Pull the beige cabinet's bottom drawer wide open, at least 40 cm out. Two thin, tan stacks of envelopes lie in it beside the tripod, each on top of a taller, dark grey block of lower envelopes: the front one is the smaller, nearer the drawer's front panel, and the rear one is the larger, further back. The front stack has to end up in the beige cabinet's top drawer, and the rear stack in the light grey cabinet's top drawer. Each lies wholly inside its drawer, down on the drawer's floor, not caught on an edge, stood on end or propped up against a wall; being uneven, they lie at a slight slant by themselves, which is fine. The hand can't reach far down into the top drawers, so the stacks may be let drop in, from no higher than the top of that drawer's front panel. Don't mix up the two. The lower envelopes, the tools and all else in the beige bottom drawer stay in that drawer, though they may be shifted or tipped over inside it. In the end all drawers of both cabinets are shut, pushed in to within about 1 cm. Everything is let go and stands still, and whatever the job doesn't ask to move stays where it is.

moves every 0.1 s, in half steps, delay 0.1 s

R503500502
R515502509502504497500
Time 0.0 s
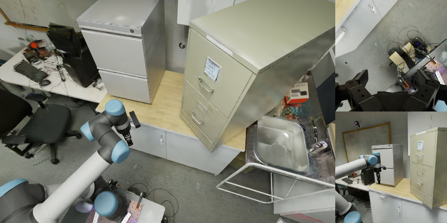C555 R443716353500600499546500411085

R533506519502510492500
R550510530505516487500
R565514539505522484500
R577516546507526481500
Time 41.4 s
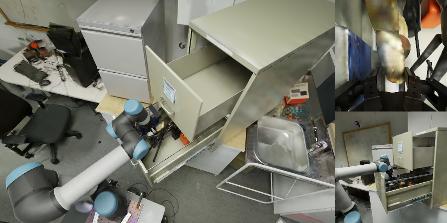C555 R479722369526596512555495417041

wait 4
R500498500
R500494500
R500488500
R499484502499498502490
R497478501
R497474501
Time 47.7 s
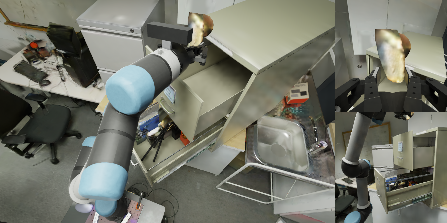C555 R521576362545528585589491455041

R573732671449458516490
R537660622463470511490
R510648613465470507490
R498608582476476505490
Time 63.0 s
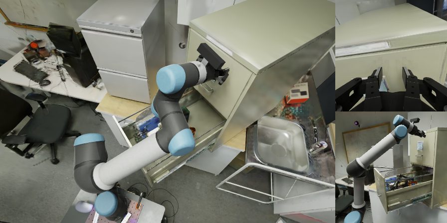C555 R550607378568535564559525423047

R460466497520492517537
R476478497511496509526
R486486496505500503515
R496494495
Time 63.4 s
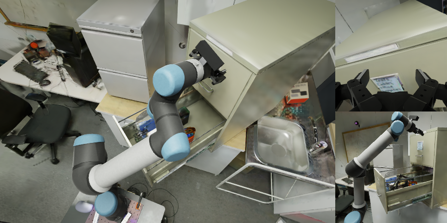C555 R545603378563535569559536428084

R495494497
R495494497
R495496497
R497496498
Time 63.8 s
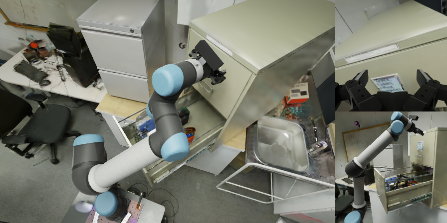C555 R545603378564534569559536427085

hold
hold
hold
R500502504
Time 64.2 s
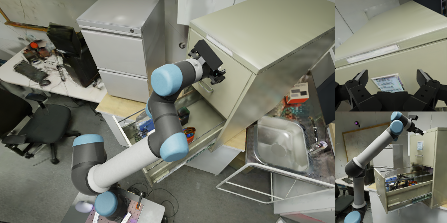C555 R545602378564534569559536427085

R493504519505498503500
R485506540511498504500
R476510565518498509500
R463512582522498511500
R450514600527496514500
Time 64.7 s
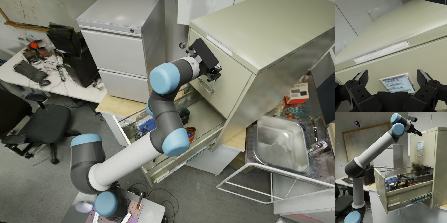C555 R540603387562530573558545432085

R437518614532494517500
R422522623537492520500
R405526628540490524500
R391528628542488527500
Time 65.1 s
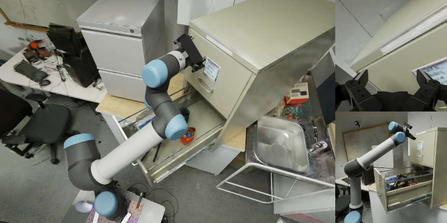C555 R527606408556519581554565447085

R376526626543486530500
R364528619543484533500
R355530611542482535500
R348532598541480536500
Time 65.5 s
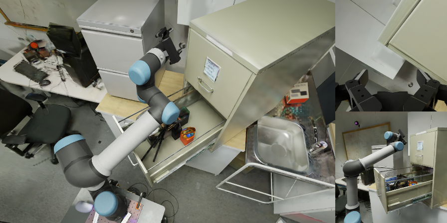C555 R502610430545505589543586473085

R347532586539478537500
R349532570536478538500
R356530558532478536500
R366528546529480534500
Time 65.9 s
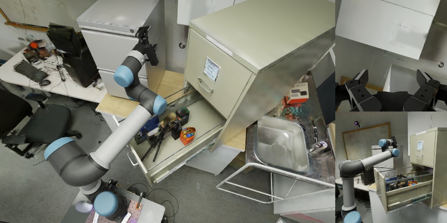C555 R474615443533492594523597500085

R382526534525482529500
R402522523520484526500
R429520518515486518500
R456514511507492511500
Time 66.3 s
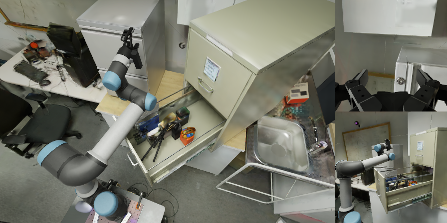C555 R455617447525483595506599516085

R482510508501496505500
R494508506
R498506503
R498504503
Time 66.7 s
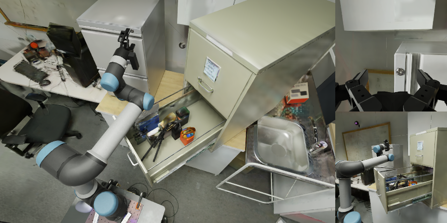C555 R453618448524483596504599517085

R498504503
R498502503
R501502503
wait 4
R502502513
R505502524
R505502526
R507500527
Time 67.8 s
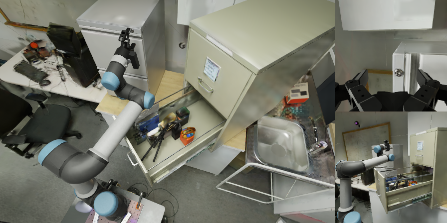C555 R454619451524483596504599517085

R506500529
R506500529
R504502525
R503502523
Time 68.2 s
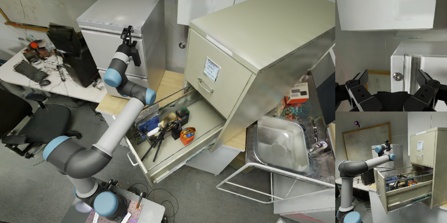C555 R455619456524483596503599517085

R503502523
R504500521
R503498518
R502498515
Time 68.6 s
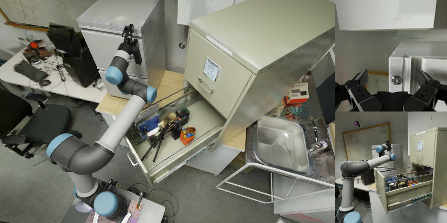C555 R456619460524483596503599517085

R503498514
R501498510
R501496510
R501496510
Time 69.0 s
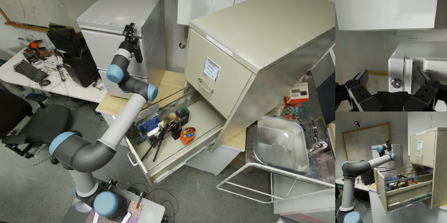C555 R456619462524483596503599517085

R503496511
R500498507
R500498507
R500498507
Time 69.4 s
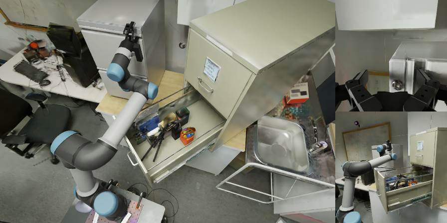C555 R456618463524483596503599517085

R500498507
R500498507
R500498507
R500498507
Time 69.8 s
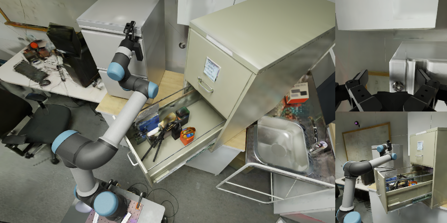C555 R457618464524483596503599517085

R500498504
R500498504
hold
hold
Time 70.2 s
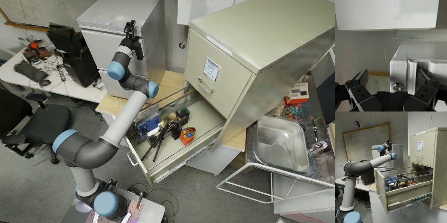C555 R457618465524483596503599517085

R499496502
R499494502
R499492502
R500492500
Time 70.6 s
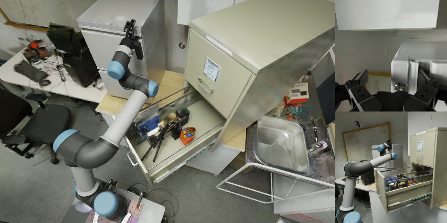C555 R457617465524483596503599516085

R500492500
R498492499
R498492496
R498492496
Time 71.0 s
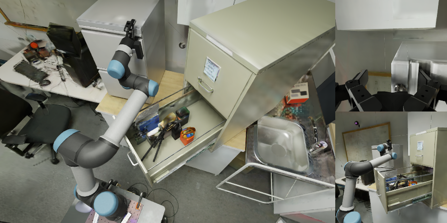C555 R457617466524484596503599516085

R498492496
R498492496
R498494496
R498494496
R499492495
R499492495
R498492492
R497492489
R496492484
R495492481
R493492477
R492492474
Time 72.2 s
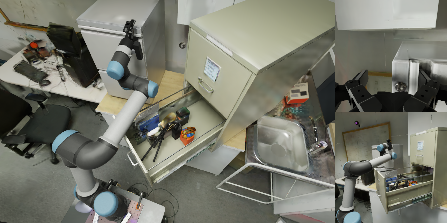C555 R457617464524484596503599516085

R491492469
R491492464
R490492462
R490492462
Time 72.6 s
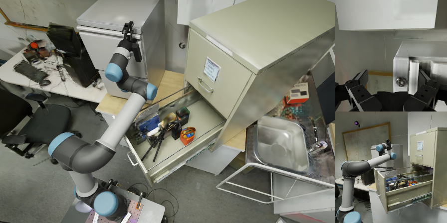C555 R455617459524484596503599516085

R492492470
R492492470
R492492467
R489490461
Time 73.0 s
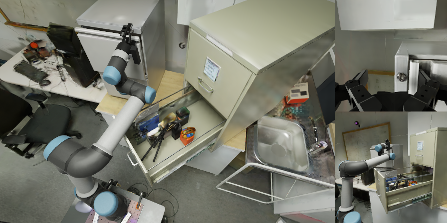C555 R454617454524484596503599516085

R489492461
R490492459
R490490459
R490492462
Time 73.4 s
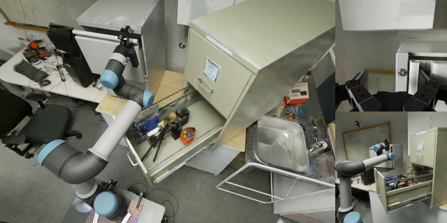C555 R453617448524484596503599516085

R490492462
R489490461
R489492461
R489492461
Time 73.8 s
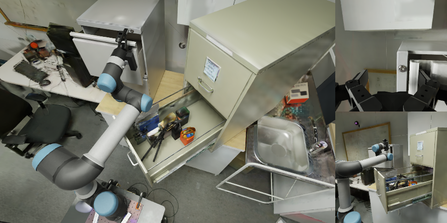C555 R451617443524484596503599516085

R490490459
R490490462
R489492461
R489492461
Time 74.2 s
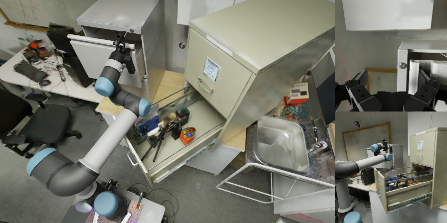C555 R449617436524484596503599516085

R490490459
R489490461
R489492461
R490492459
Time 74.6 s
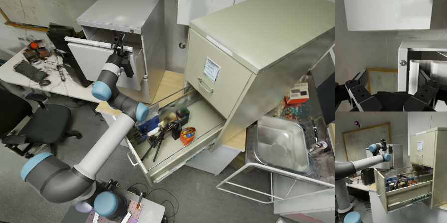C555 R448617431524484596503599516085

R490490459
R489490461
R490492462
R490490459
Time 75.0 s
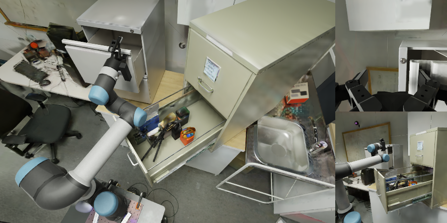C555 R447617425524484596503599516085

R490490459
R489492461
R489492461
R490490459
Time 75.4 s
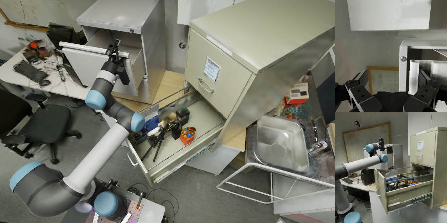C555 R445617420524484596503599516085

R490490462
R491492464
R491492472
R494490478
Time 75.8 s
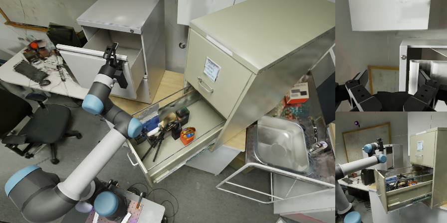C555 R444617415524484596503599516085

R497496486
R496500488
R497504489
R500508493
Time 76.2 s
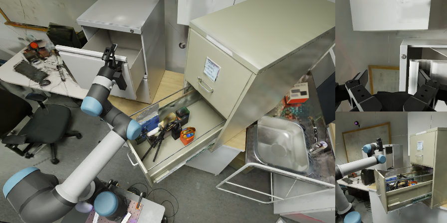C555 R443617413523483596504599517085

R505508496
R508508498
R515506498
R521508496
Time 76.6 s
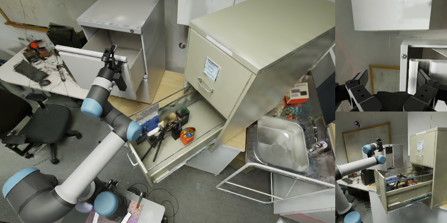C555 R444617412523482596504598517085

R526506495
R528506496
R527506498
R525506496
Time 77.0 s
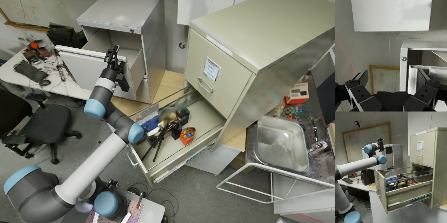C555 R447617411523482596504598517085

R524506498
R524506498
R523506497
R522506499
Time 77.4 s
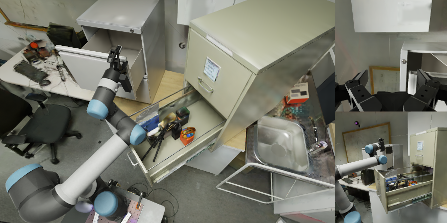C555 R450617411523482596504598517085

R520506498
R519506500
R519506500
R519506500
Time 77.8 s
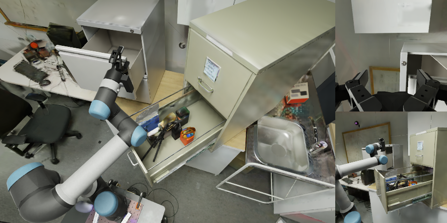C555 R451617410523482596504598517085

R517506499
R516506500
R515506502
R515506502
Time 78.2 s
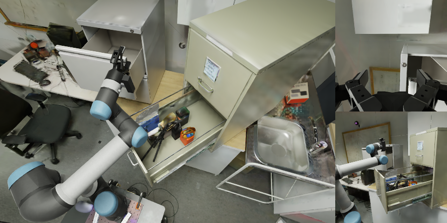C555 R453617410523482596505598517085

R515508502
R514510504
R514510504
R514510504
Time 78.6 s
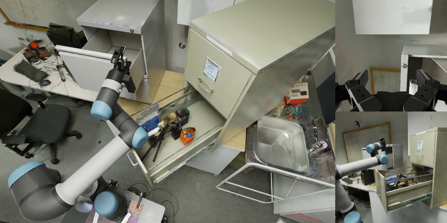C555 R454616409523482596505598517085

R516512505
R516512505
R516512505
R514512504
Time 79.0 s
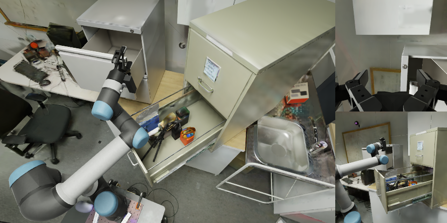C555 R455616409523482596505598518085

R513512505
R511512504
R510512506
R510512506
R510512506
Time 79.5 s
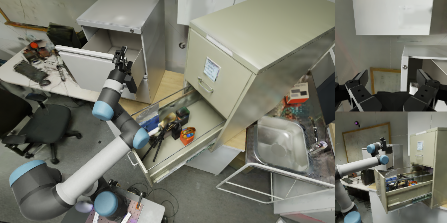C555 R455617409523482596505598517085

R507508504
R505506503
R503506502
R502504501
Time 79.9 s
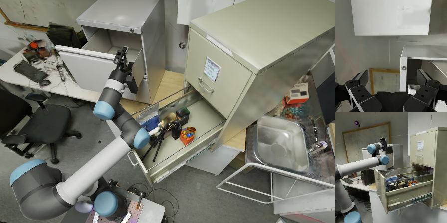C555 R456617409524483596504599517085

hold
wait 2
R503502502
R513504505497502498500
R527510514492506498500
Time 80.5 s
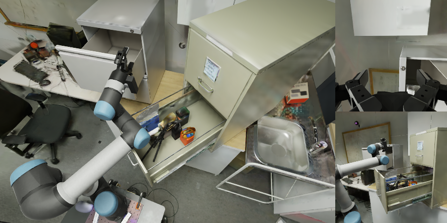C555 R457618410524483596504599516085

R540514519485510498500
R553522525480512498500
R564528526474512496500
R573536530471512494500
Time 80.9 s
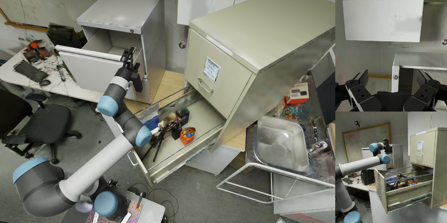C555 R466622414530495595506600504085

R582544530464512495500
R587552531460512493500
R590562525455510494500
R590570521453508493500
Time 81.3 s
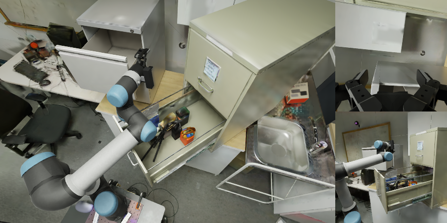C555 R482632420537517591509597478085

R588578513449506493500
R585584506446504493500
R578590498442500496500
R572594489439494496500
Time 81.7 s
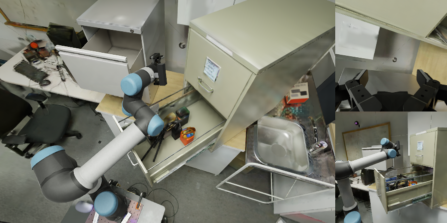C555 R497648421540546579511584446085

R562596481439488496500
R554596472440484499500
R545594464441482502500
R536588456441478505500
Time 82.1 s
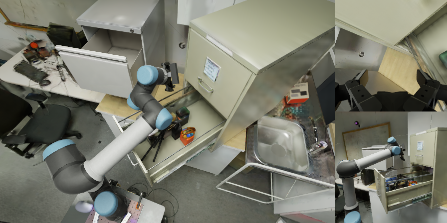C555 R507666416534573559517557420085

R525582450443474506500
R517576445447472508500
R509570442450472510500
R504560442455470513500
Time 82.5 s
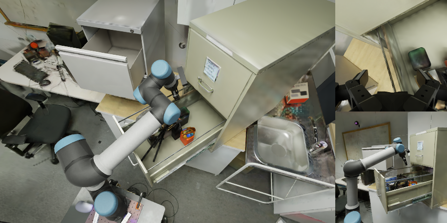C555 R511681407522591535530528409085

R500550442459470515500
R496542444463470515500
R492534447466474515500
R491528453472476516500
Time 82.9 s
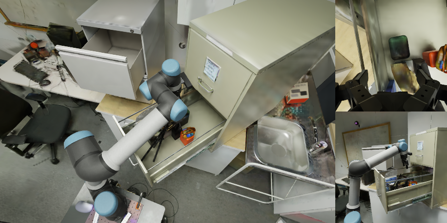C555 R509690395506599511546507412085

R492520458476478513500
R494514466482482510500
R495510474487488506500
R498506485492492505500
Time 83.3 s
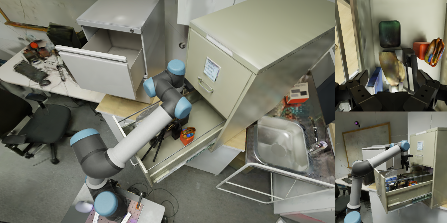C555 R508693390499600501555501416085

R499502495
hold
hold
hold
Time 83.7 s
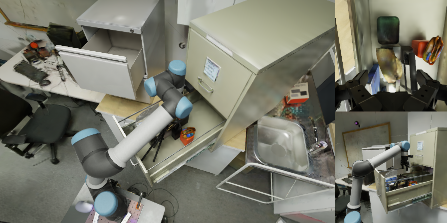C555 R508693389498600499556501417085

hold
R501510503500500500493
R499522506498500499493
R497530510497500501493
R496528511497500501492
R497528510498500499492
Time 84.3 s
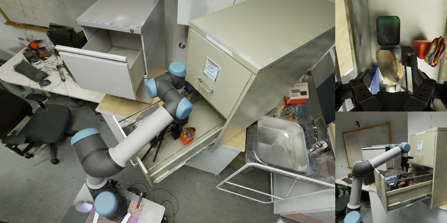C555 R508698390498600498556500417074

R497530510498500499492
R494530510498500499492
R494528510497500501493
R496530511497500498493
